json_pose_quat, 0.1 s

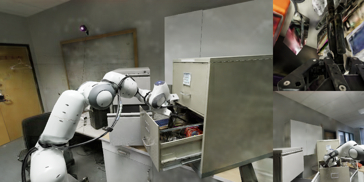R 762 -256 326, 46 -10 -88, 22 97 0, 24. Camera -173 -562 784, 81 54 -23, 55 -84 -5
{"arm": {"position": [0.762, -0.256, 0.326], "rotation": [0.243, 0.109, 0.964, -0.026], "gripper": 0.024}}

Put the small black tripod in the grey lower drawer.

{"arm": {"position": [0.755, -0.251, 0.381], "rotation": [0.246, 0.110, 0.963, -0.028], "gripper": 0.000}}
